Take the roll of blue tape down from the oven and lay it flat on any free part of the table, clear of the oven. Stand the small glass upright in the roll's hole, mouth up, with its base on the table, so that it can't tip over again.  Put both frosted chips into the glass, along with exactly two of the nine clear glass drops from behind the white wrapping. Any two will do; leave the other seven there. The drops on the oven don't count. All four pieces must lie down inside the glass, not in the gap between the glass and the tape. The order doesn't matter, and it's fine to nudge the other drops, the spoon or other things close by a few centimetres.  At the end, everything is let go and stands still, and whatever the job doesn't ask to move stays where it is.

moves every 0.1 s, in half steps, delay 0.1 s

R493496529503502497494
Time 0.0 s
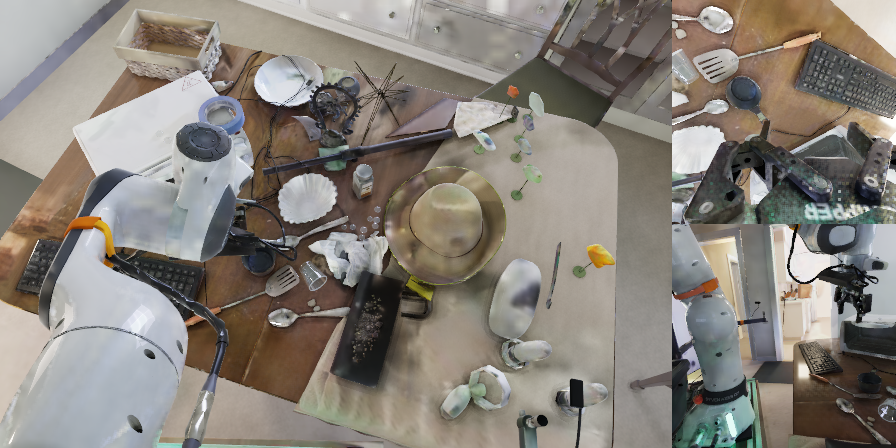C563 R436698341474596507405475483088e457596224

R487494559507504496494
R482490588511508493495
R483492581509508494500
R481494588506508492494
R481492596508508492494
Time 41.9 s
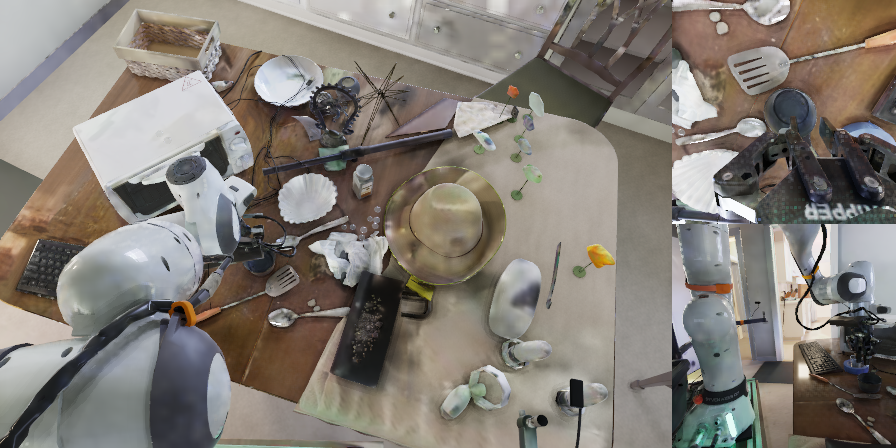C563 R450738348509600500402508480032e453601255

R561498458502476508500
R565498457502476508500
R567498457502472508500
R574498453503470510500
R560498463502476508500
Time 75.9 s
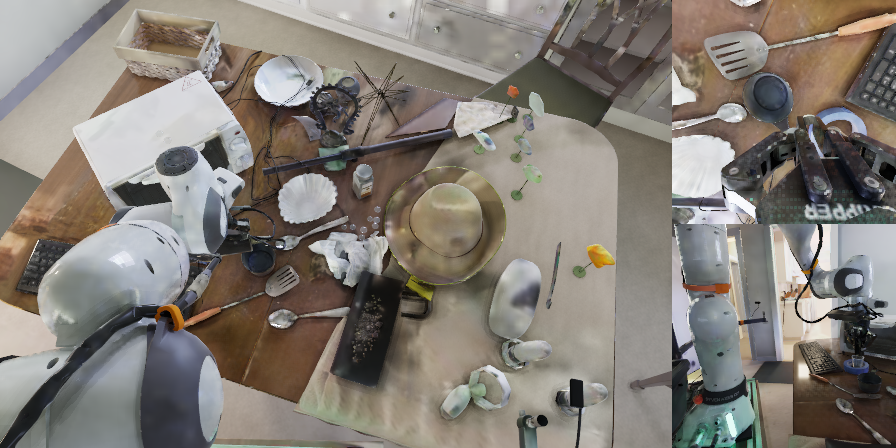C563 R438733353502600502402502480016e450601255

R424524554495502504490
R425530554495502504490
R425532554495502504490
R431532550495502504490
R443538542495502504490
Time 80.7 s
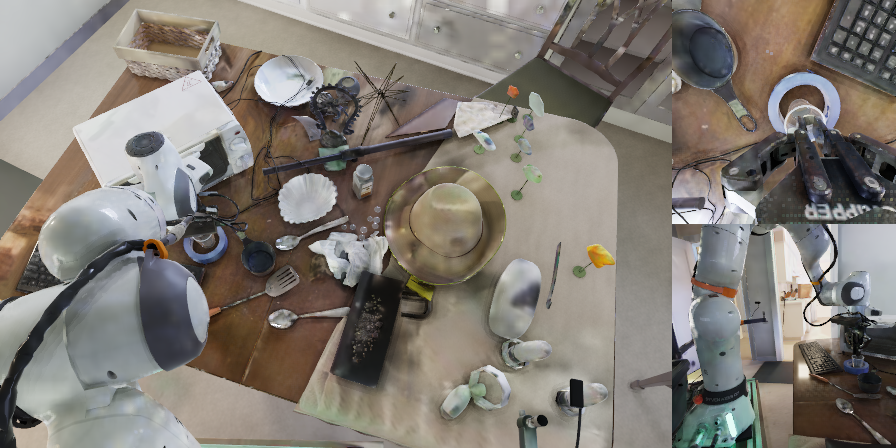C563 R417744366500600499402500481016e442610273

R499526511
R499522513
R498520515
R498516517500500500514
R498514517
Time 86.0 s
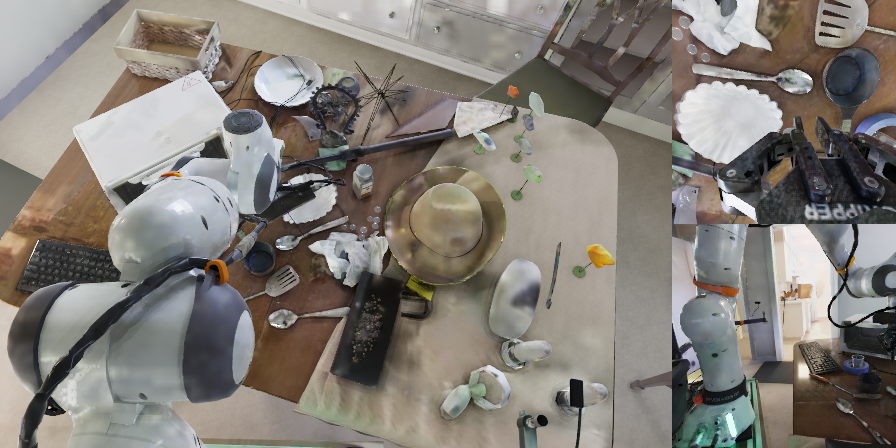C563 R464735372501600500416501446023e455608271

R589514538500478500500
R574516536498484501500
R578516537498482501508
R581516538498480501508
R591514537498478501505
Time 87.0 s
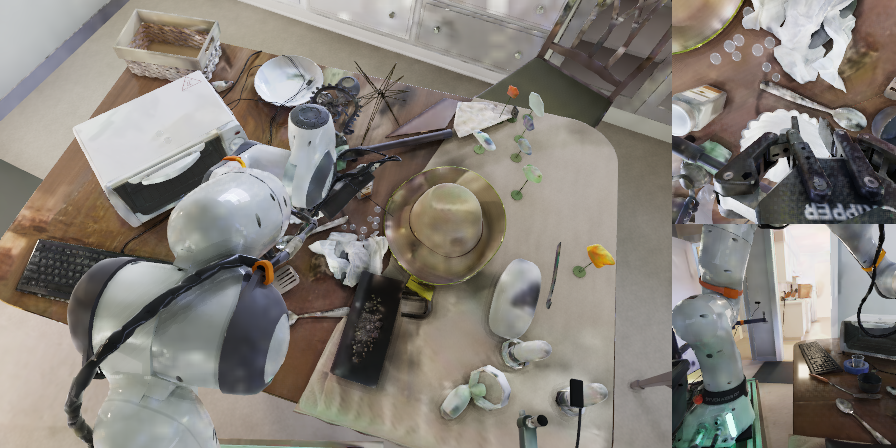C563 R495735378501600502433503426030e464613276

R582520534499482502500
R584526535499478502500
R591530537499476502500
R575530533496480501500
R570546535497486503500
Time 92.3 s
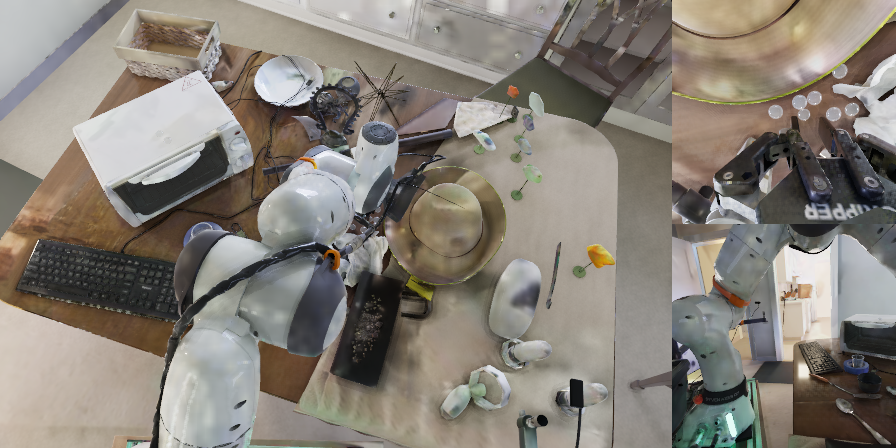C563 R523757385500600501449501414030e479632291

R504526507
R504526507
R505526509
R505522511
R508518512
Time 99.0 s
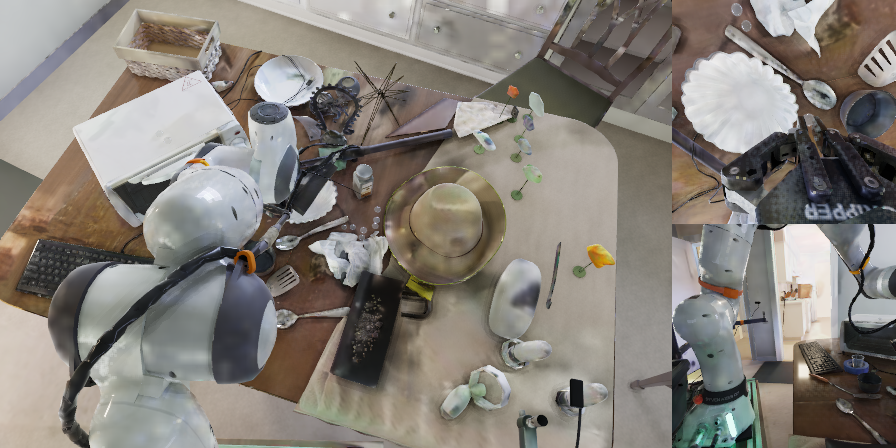C563 R469738376499600496449496414015e459612276

R429488490508500498490
R416488490508502498490
R436490495508500498490
R432490494510500499490
R428490493510500499490
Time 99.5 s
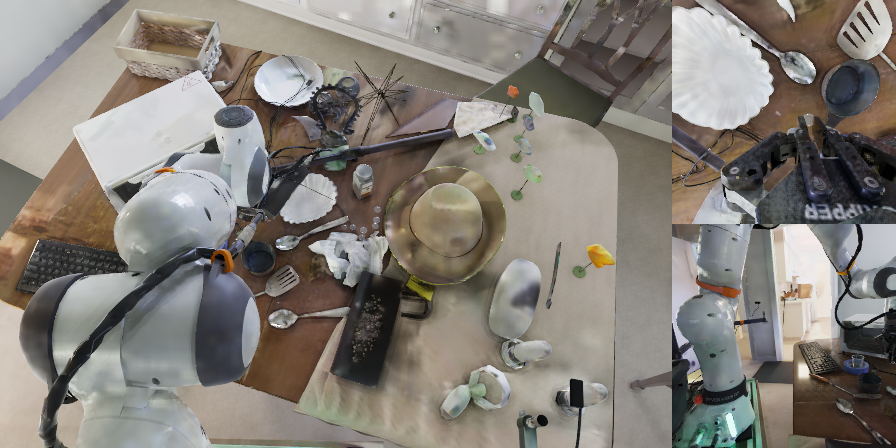C563 R455737373499600496449496414015e455610274

R417488492508502500490
R436488495508500500490
R432488494508500500490
R428490493508500500490
R417490492508502500490
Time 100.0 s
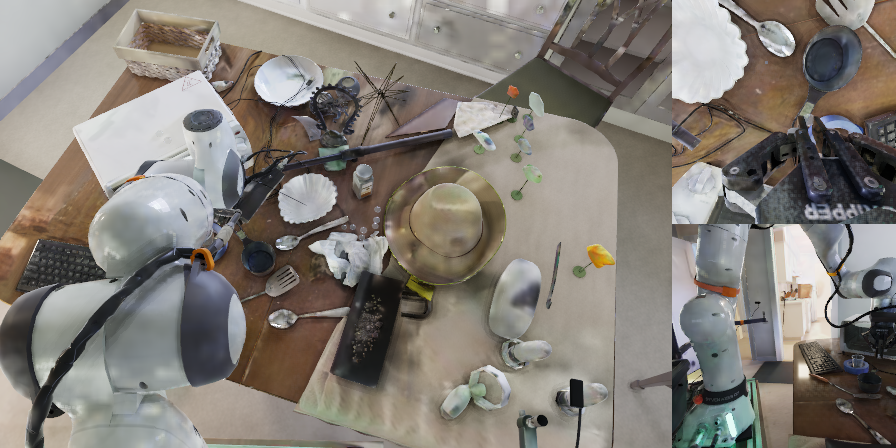C563 R441737370499600496449496414015e451609272

R434490495508500500490
R430496494508500500490
R434500495508500500490
R432504496508502500490
R439506498510500499490
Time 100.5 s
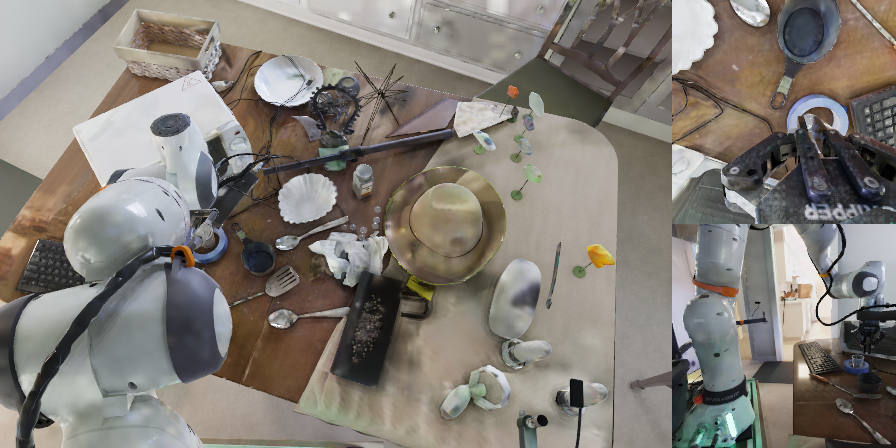C563 R427737367500600496449496414015e448609271

R451514503508500500490
R464520506509500502490
R474524509509500502490
R478526512509502502490
R481524514508502500490
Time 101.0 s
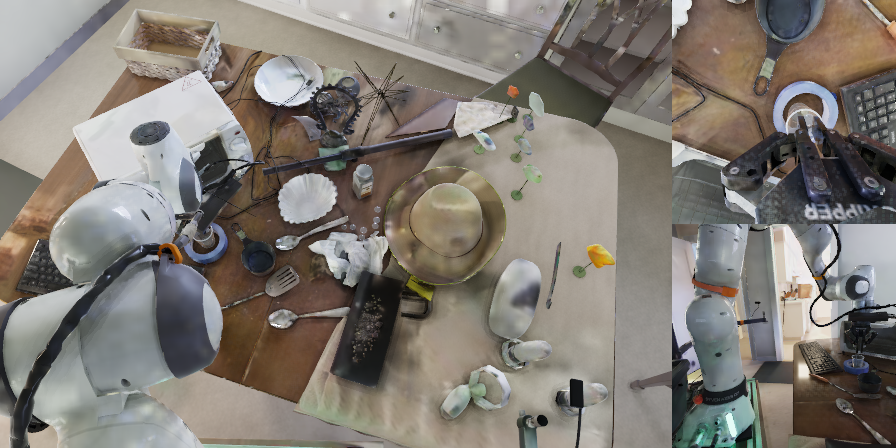C563 R421739365500600497449497414015e446609272

R479522514506500500490
R479520514507500502490
R479520516507500502490
R482516517509500502490
R484512517509500502490
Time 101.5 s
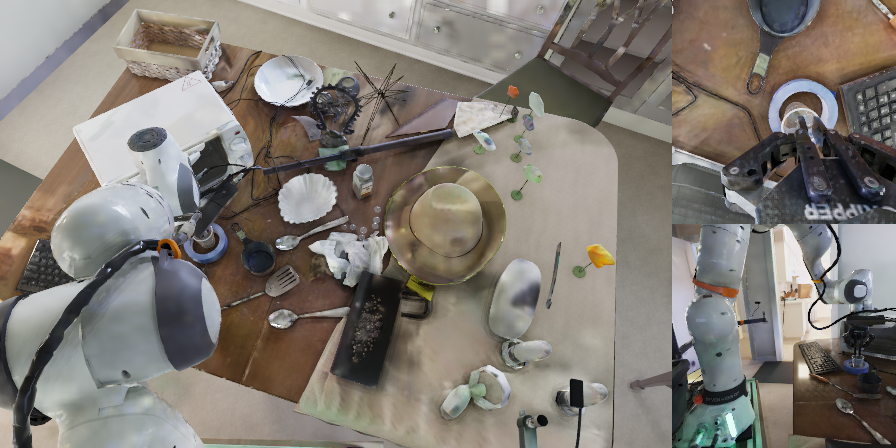C563 R419743365501600496449497414015e445610273

R486508516509500502490
R488506516507500502490
R490504515507500502490
R492504517507500502490
R492504517507500502490
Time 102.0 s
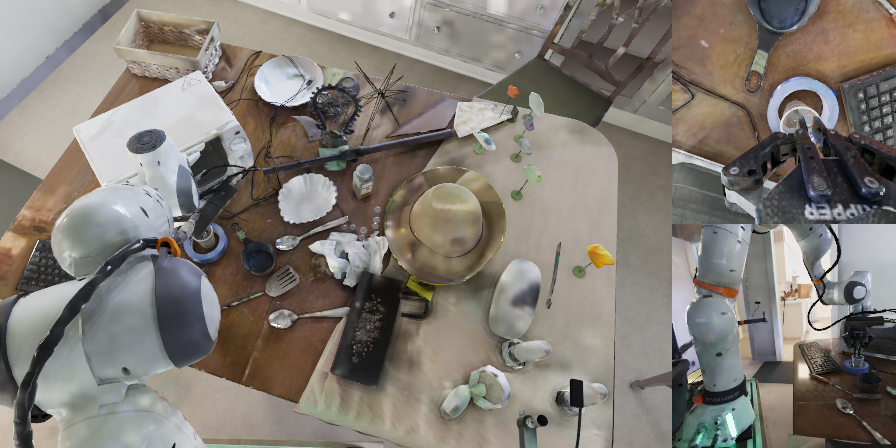C563 R418744365500600497449498414015e445610274

R493504512
R494504508
R497502505
hold
hold
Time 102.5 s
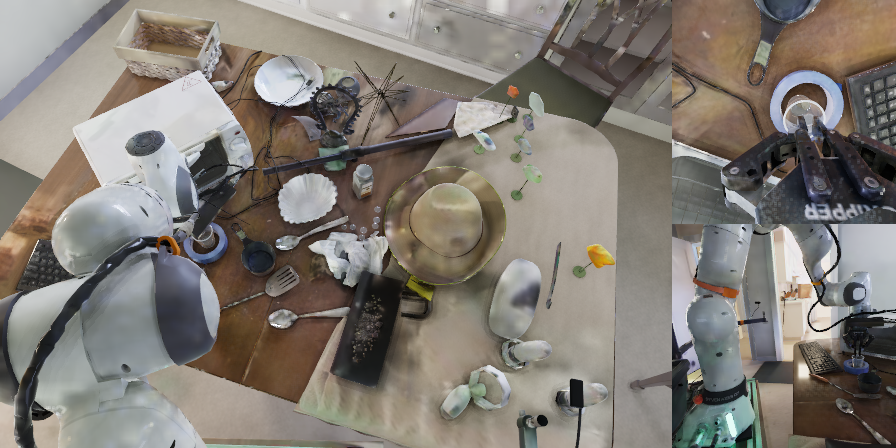C563 R417744367500600500449500414015e445611274

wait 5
R499502498
R500506500
R500512500498500501490
R500516500
R500518500498500499490
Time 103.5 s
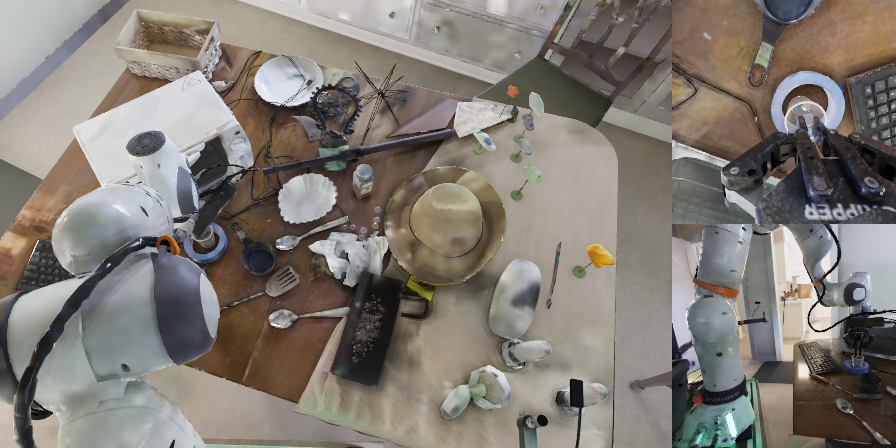C563 R417745367500600500449500414015e445611274

R501520502
R501518504498502501490
R499514504
R500512506
R498508507
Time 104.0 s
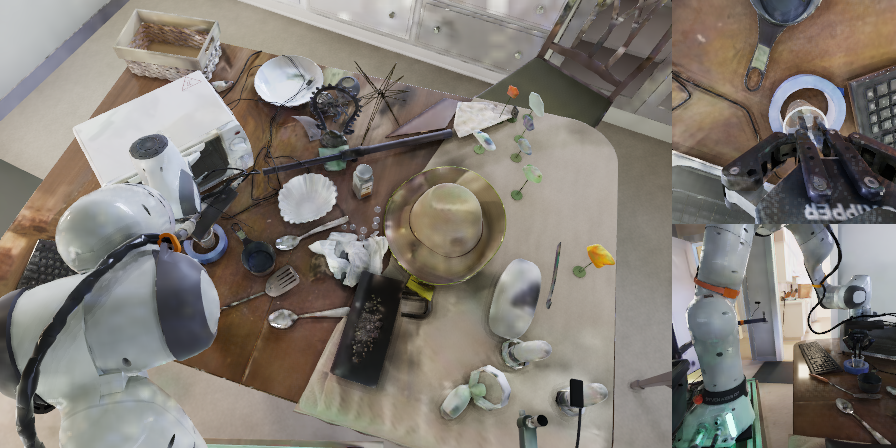C563 R418747366500600499448499414015e444612276

R498506507498500501514
R498504507
R498504507
R499504504498500501496
R501512496496500499490
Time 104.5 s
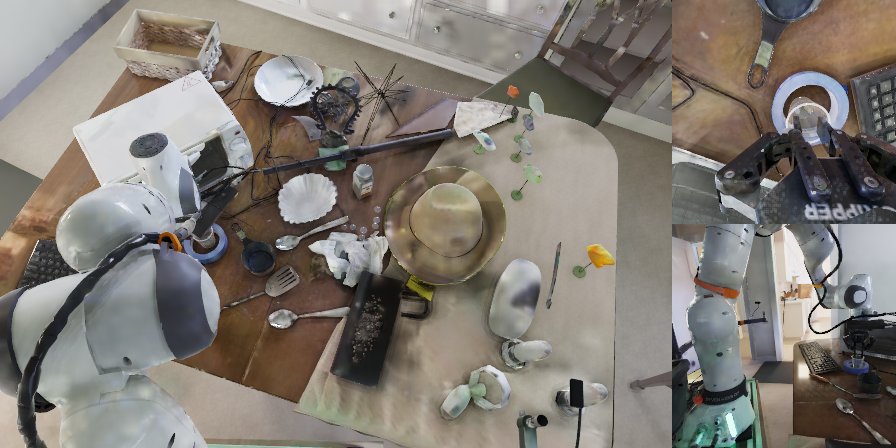C563 R417747368500600500448500414026e444612276

R500512494496500499491
hold
R501492502
R500490500
R500490500
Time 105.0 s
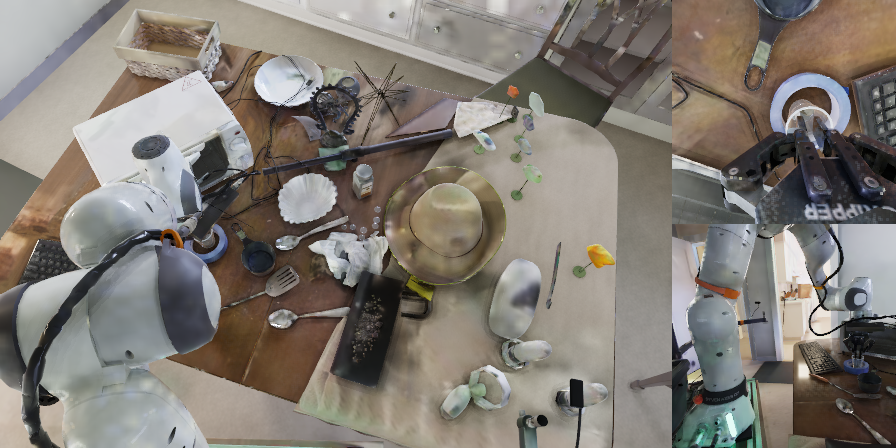C563 R417749367500600498448498415017e444613278

R499492498
R501494498
R501496496
R501496496
R501496496
R501496496
R501496496
R501496496
R501498496
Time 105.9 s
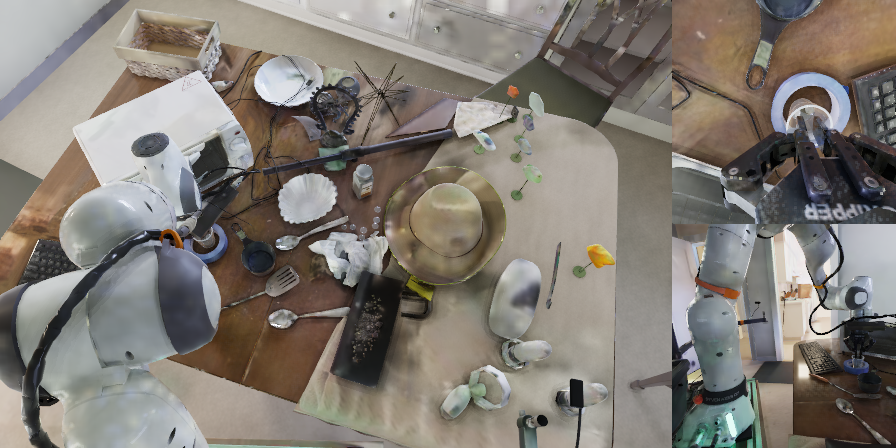C563 R417748367500600498448498415017e444613277

R501500496
R501500496
R501502496
hold
hold
hold
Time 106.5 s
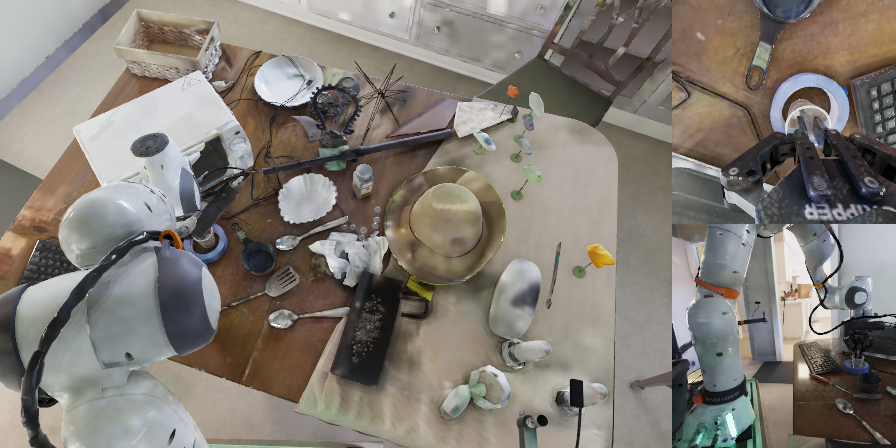C563 R418748367500600497448498415017e444613277

hold
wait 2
R499498502500500500494
R499496502500500500494
R505470503500500500495
R509442504
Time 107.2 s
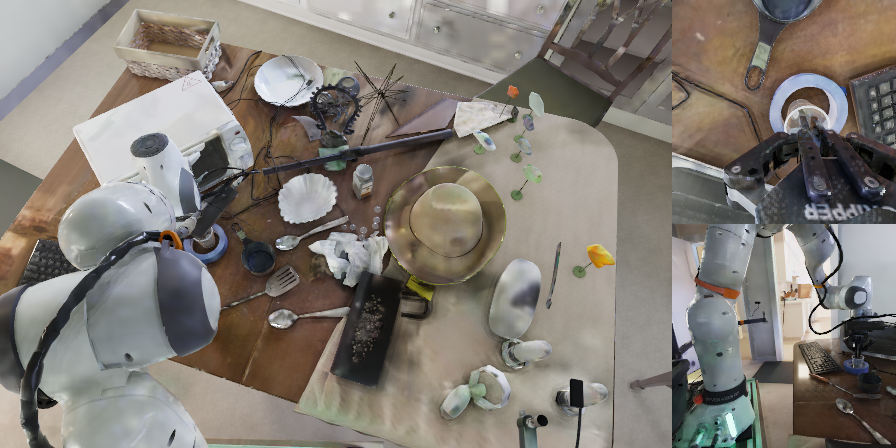C563 R417748367500600498448498414010e444612276

R536432509
R559432513500502500500
R575442517
R588466519501500502500
R595486520499500502500
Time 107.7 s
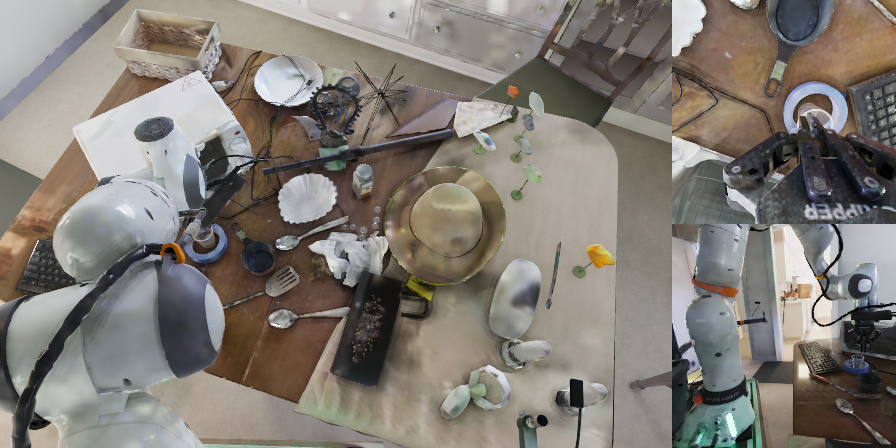C563 R425737369501600499446499416010e447609272

R595500520
R570506514
R569506518498498501500
R570508522498500501500
R580508526
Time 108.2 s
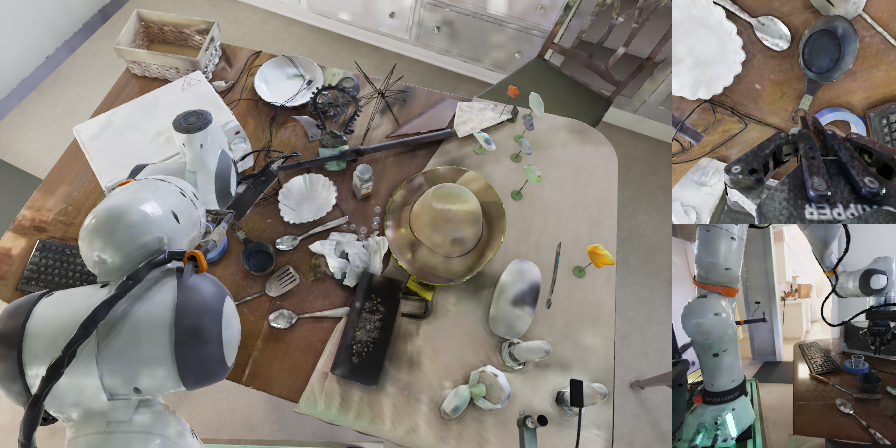C563 R442735371501600499444500417010e451608271

R565508526
R571508531501498502513
R574508536501498502513
R584510541501498502510
R569512539
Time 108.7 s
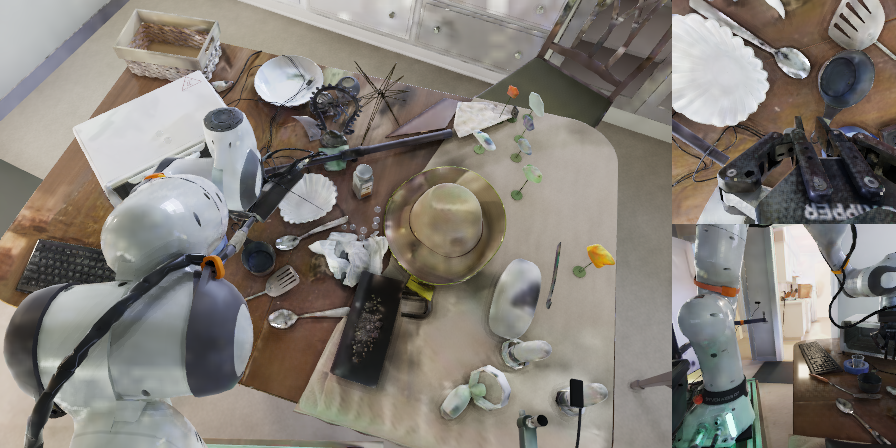C563 R456735373501600500443500418023e455608271

R573514540499498502500
R576516542498498501500
R586516543498500501500
R569514539
R573514540
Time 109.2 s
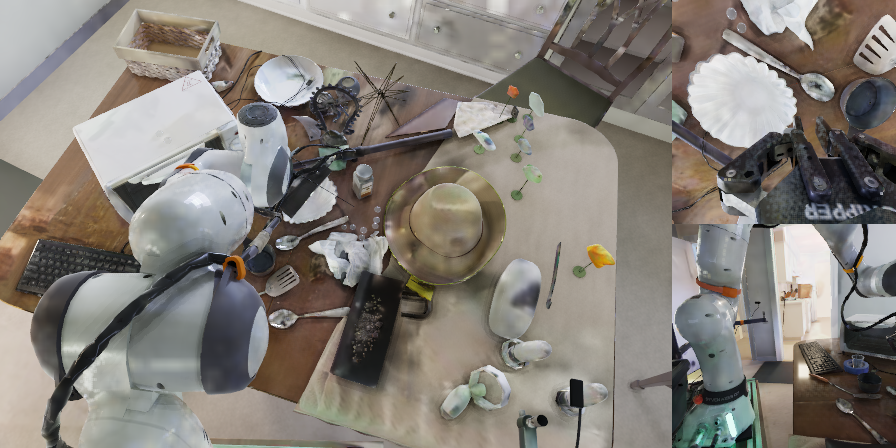C563 R470735376501600500441501419023e458610274

R578514541
R588514542499498502500
R573516538
R577516539499498502507
R579516541498498501507
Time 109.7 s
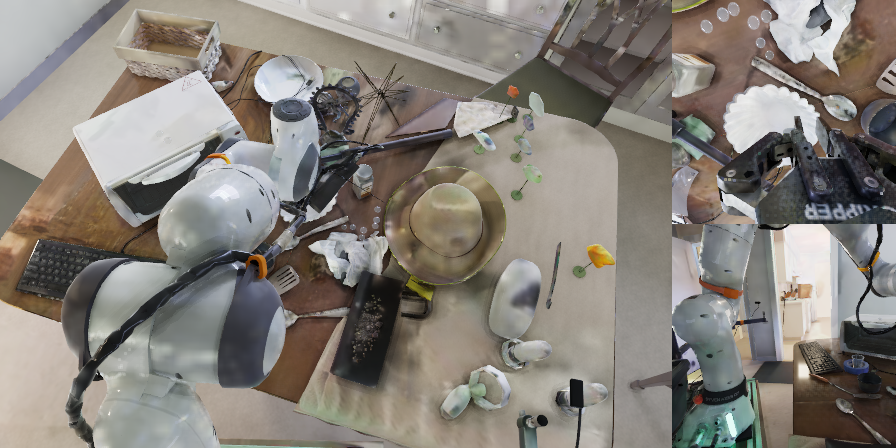C563 R486735380501600501439501421025e463613277

R589516544498498501506
R571516541
R575518540499498502500
R579518541
R593518543500498500500
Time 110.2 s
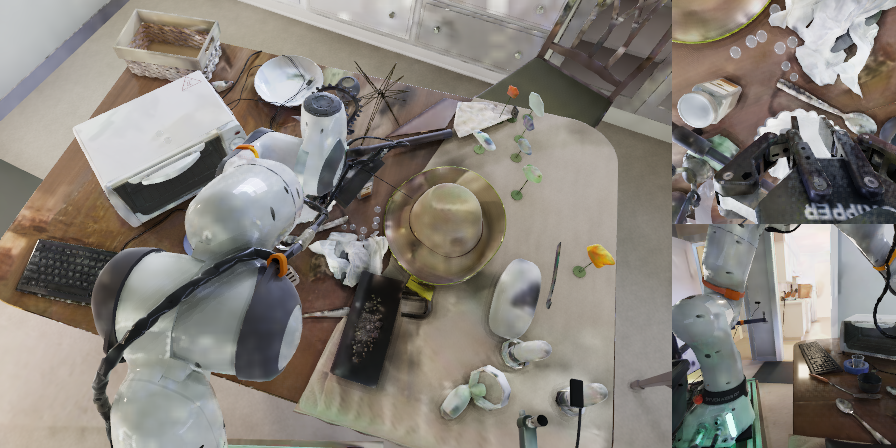C563 R499735383501600501438501422031e467616281

R577518539
R579524539498498501500
R579532541499498502500
R590536542499500502500
R575534538
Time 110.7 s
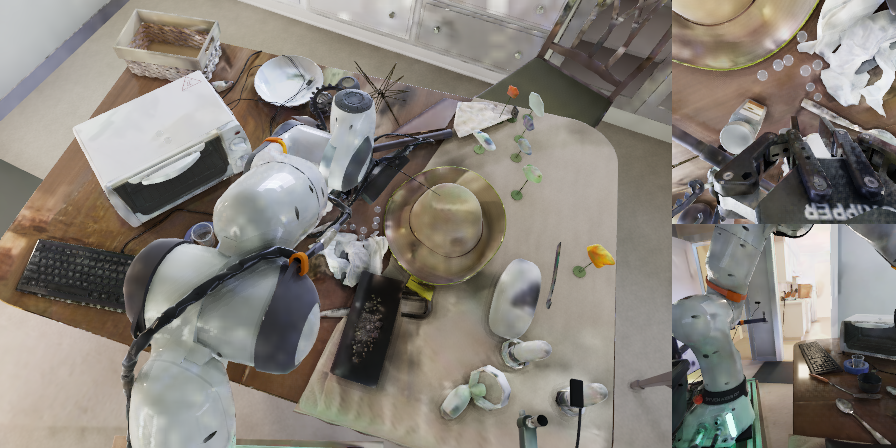C563 R512736386501600502436502423031e471621284

R570550537
R562562537
R558570536
R546562531
R537560529
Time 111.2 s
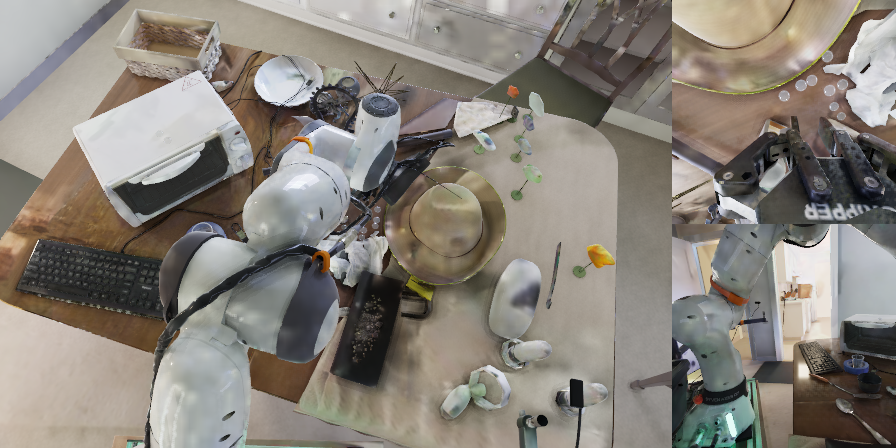C563 R523743389500600502435502424031e477628289

R528554528
R523552525
R521548523
R521544523
R521540523
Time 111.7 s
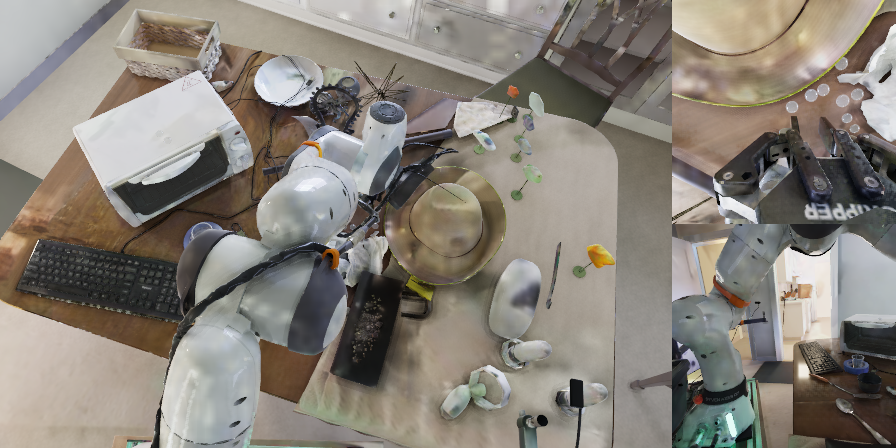C563 R526750390500600500435500424031e479633292

R521538523
R519538524
R518540522504496499500
R516536522504496499500
R516530522504494499500
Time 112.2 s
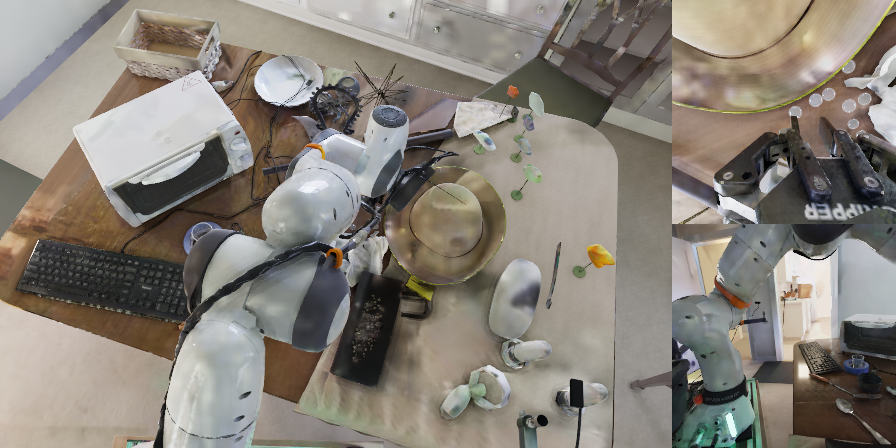C563 R527753390500600500435500424031e480636293

R515524523504494499500
R515522523504494499500
R514520521504496499500
R512522520504496499500
R511520518
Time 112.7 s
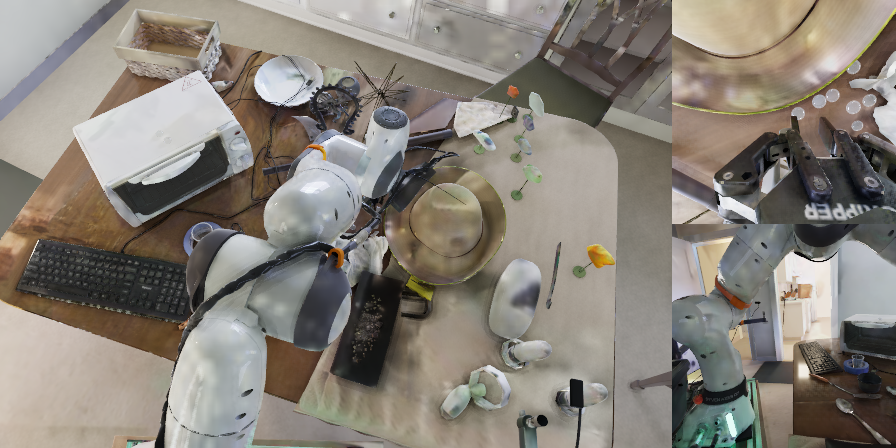C563 R528754391500600501436500423031e480637294

R509516512
R506508507
R503500503
R500496500
R498494499
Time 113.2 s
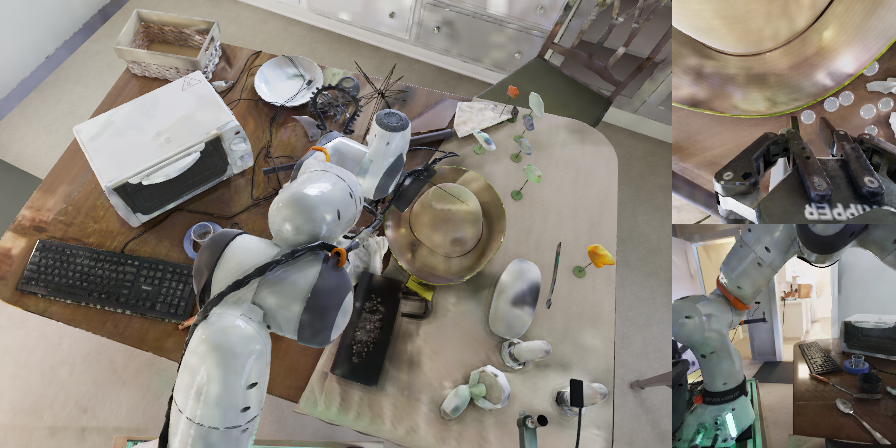C563 R530757393500600502437501422031e481640296

R497496497
R496496495
R496498495
R496498495
R496498495
R496498495
R496498495
R496498495
R496498495
R498498494
R498498494
R498498494
R496498495
R497496497
R497496497
hold
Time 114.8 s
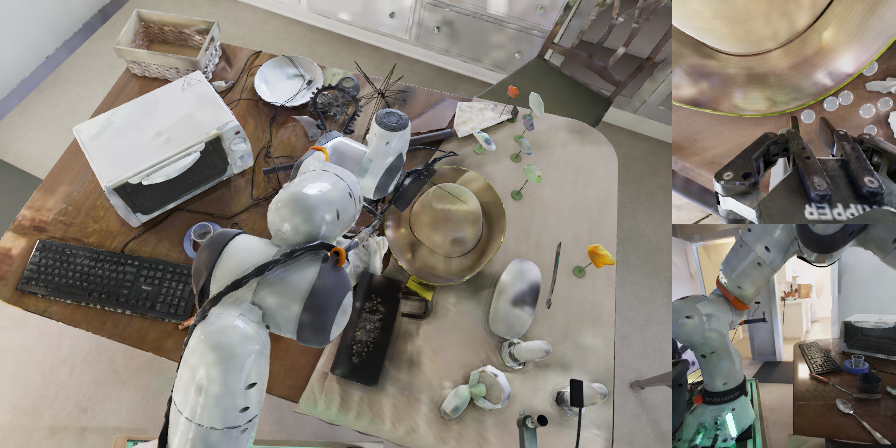C563 R530757393500600502437501422031e481640295

hold
hold
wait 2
R500508500
R498514501498500501500
R498518501
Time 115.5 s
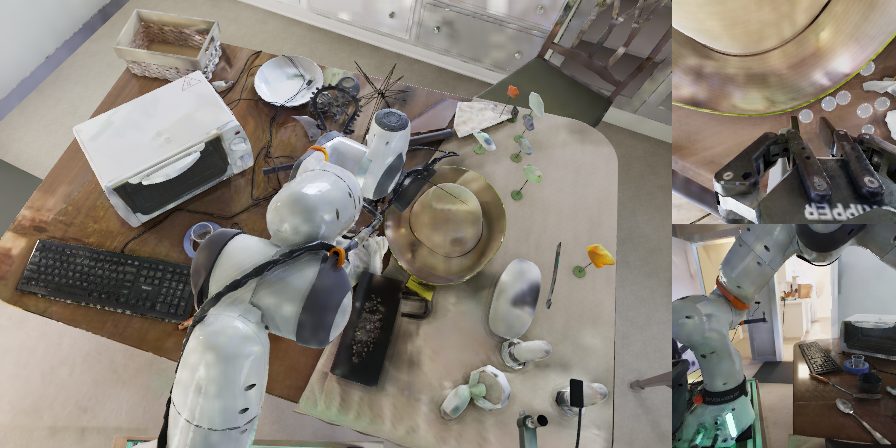C563 R529757392500600501437501422031e481639295

R499522502
R501526504
R504526505
R504526507498500499500
R505524509
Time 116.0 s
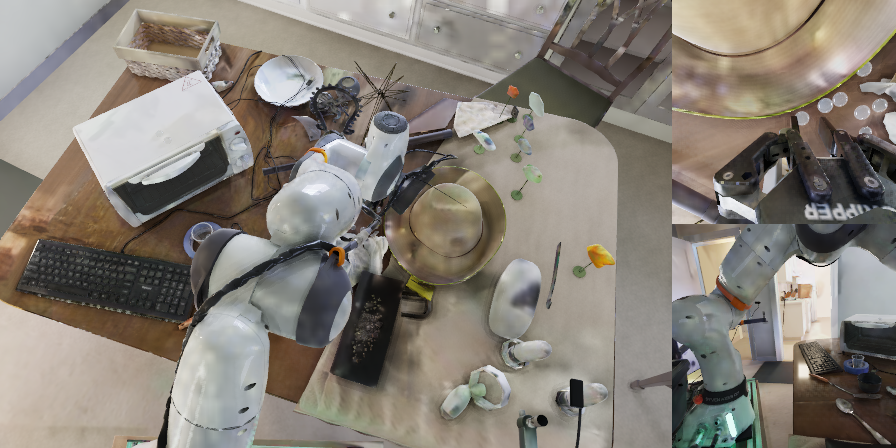C563 R528758391500600500437500422031e481639295

R505520511
R508516512
R509514512
R510514514
R510512514
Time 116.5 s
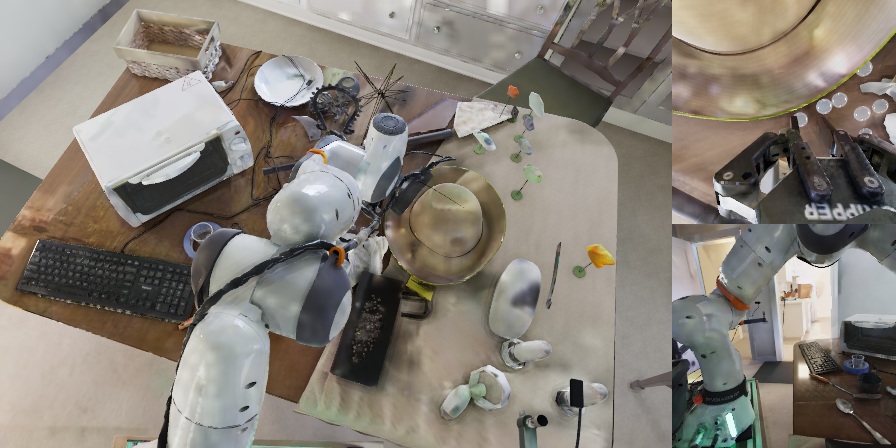C563 R528760391499600500437499422031e481640296

R509510512
R506508509
R505502505
R503498503
hold
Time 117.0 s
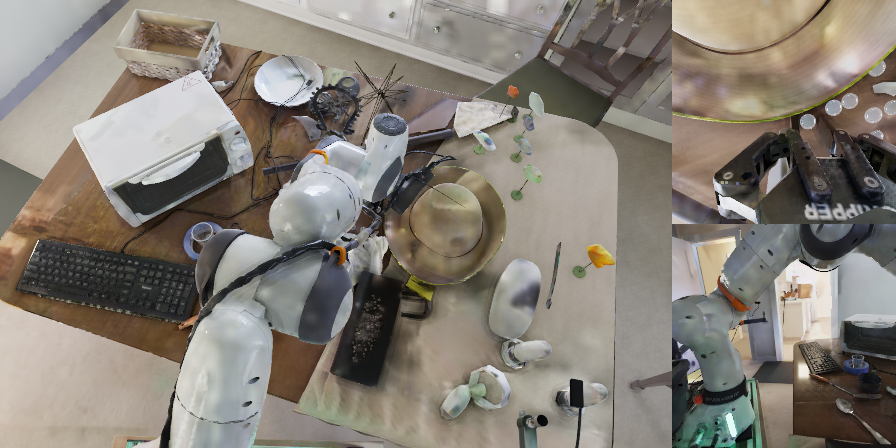C563 R529761393500600500437500422031e481643297

R499498496
R498498494
R499498496
R499498496
R499498496
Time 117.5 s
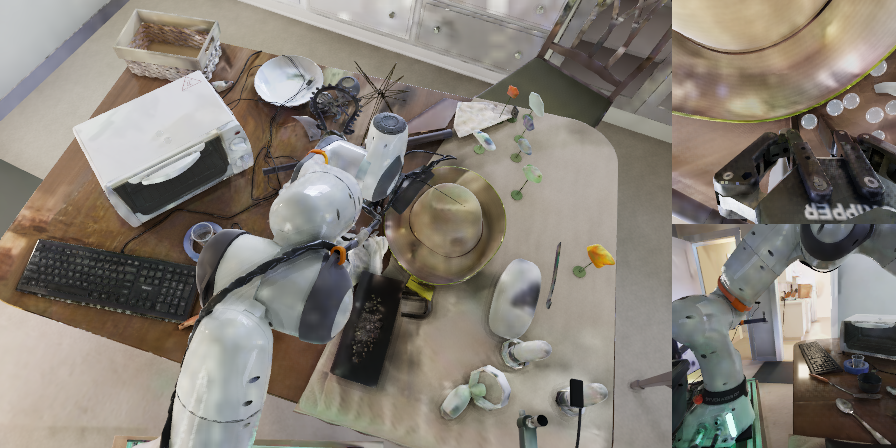C563 R529761393500600500437500422031e481643297

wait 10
R499498498501500502470
R499498498501500502470
R499498498501500502473
R499500498501500502483
R499500498501500502483
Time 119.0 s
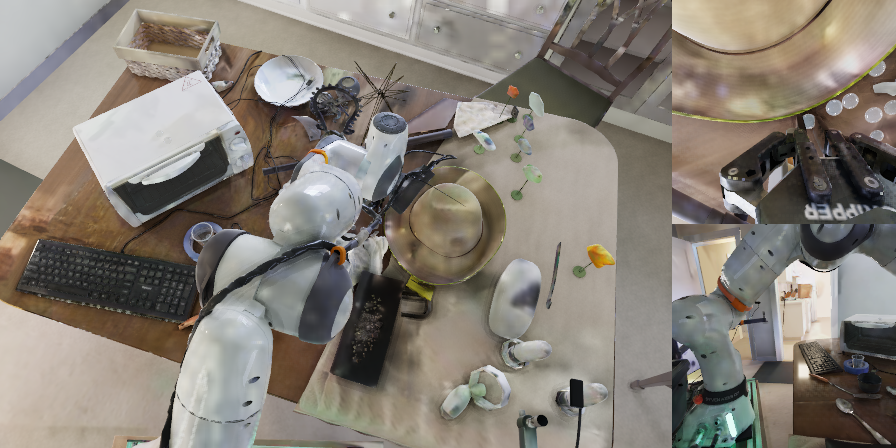C563 R529761392500600499437500422018e481643297

R499500498500500500483
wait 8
R496466501
R494432502
R485388498
R475358492
R452376482
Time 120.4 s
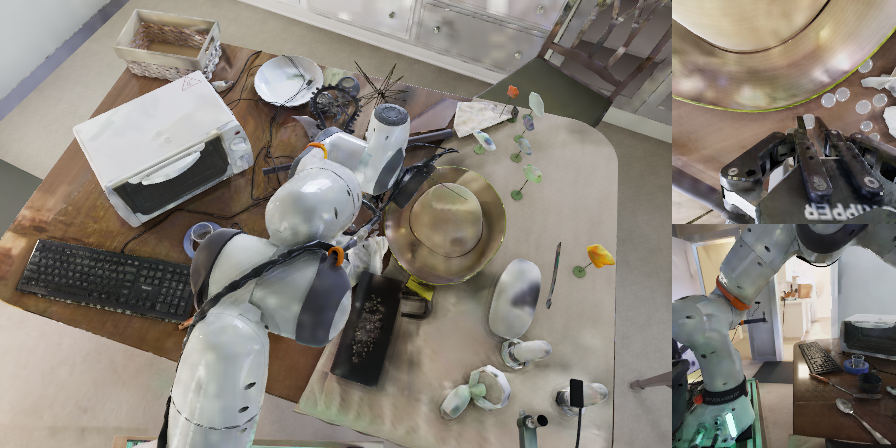C563 R529752393500600500437500422018e480638295

R431408473
R416442467
R434474470
R432490471
R431498473
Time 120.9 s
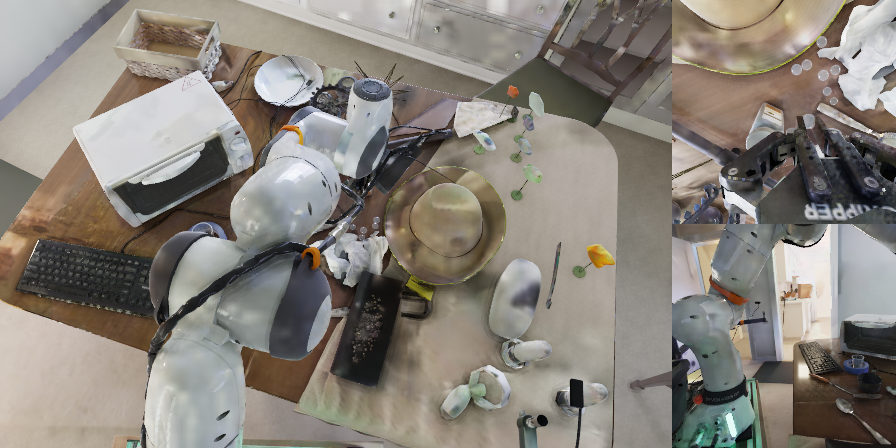C563 R516736391499600500438499422018e474626288

R423500475
R436500484
R432498485
R429496484505502496490
R422494482505502496490
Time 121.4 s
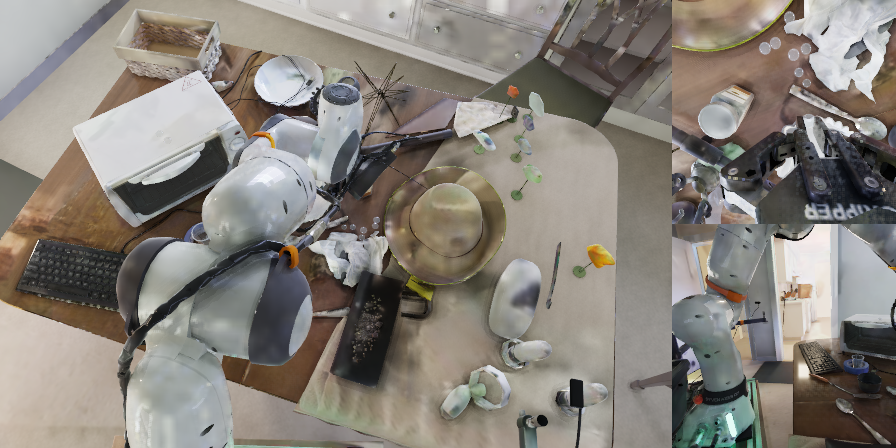C563 R501736386499600498438497422018e468620285

R438494486505502496490
R434494487505502496490
R430494488505502496490
R422494486505502496490
R437494490505502496490
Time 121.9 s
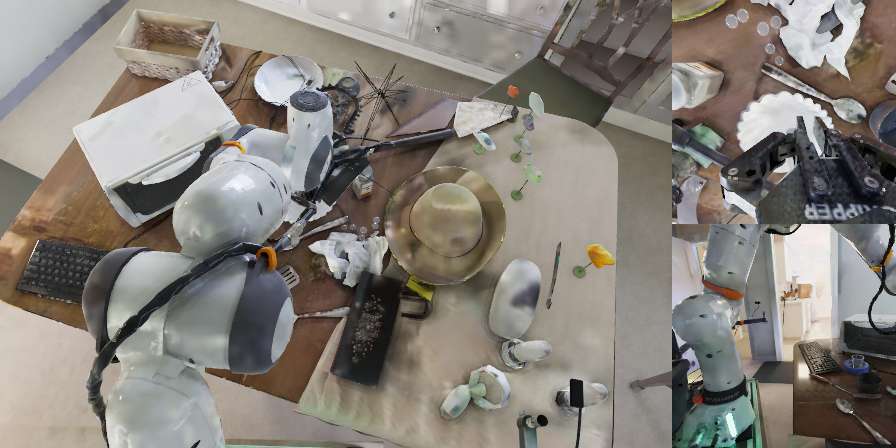C563 R485736382498600498438497422018e463615280

R435494491505502496490
R433492489505502496490
R423494490505502496490
R436494495505502496490
R434494495505502496490
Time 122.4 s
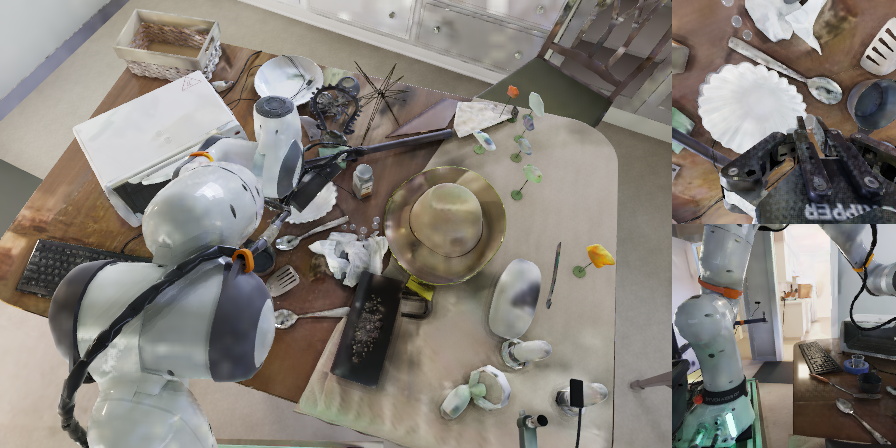C563 R471736378498600497438497422018e459612277

R432492494505502496490
R423492492505502496490
R437492496507502496490
R433492498507502496490
R431492496507504496490
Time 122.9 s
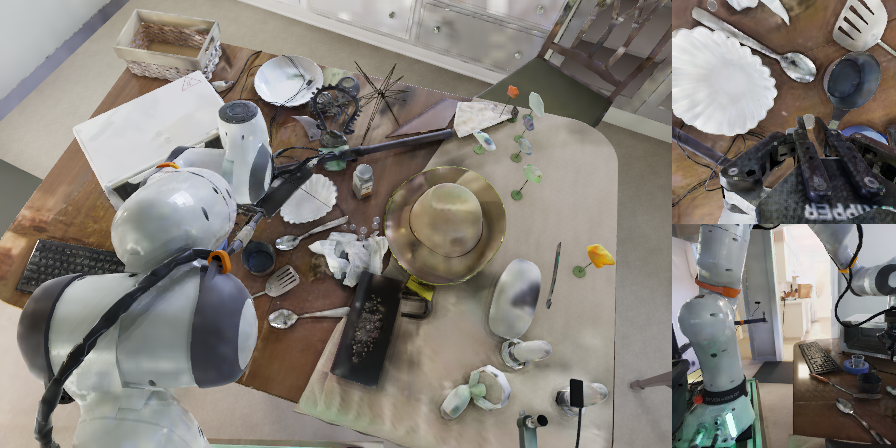C563 R457735374499600497438497421018e455610273

R422494494505504496490
R435494499506502498490
R434494499506502498490
R432494500506502498490
R421494499506504498490
